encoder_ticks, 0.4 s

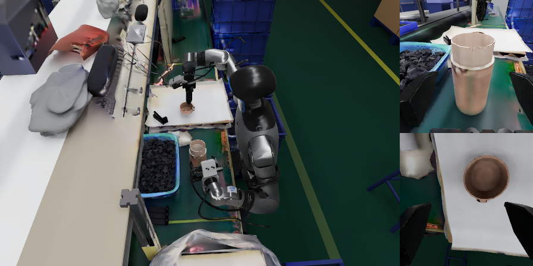R joints -108 -89 105 24 86 77 37, 230 -316 133, 5 17 -98, 0 -99 -17, 80. L joints 3 30 13 -36 -26 24 -68, 188 55 131, 23 -97 -10, -97 -23 0, 82. Camera 227 626 939, -4 -66 -75, -100 6 0
823,1033,3241,2320,3022,2926,2473,80,2080,2393,2193,1643,1756,2318,1270,82

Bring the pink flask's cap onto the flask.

818,1101,3260,2341,2937,2915,2496,82,2080,2393,2193,1643,1756,2318,1270,82
